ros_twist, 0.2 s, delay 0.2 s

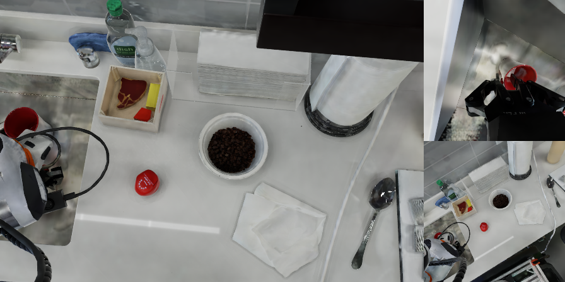R 355 196 -70, -3 6 -100, -43 90 7, 36. Camera 228 -235 948, 28 3 -96, 13 -99 0

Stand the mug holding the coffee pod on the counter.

twist: {linear: {x: -0.002, y: 0.001, z: -0.002}, angular: {x: 0.00, y: -0.01, z: 0.00}}
gripper: {position: 0.000}
